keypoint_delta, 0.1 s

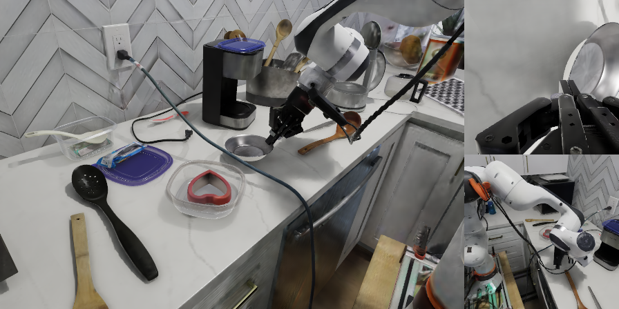R 134 420 751, -55 80 -25, -75 -60 -28, 3. Camera 468, 3 53 85, 100 -6 0

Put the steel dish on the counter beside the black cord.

R502516507493497505500502507
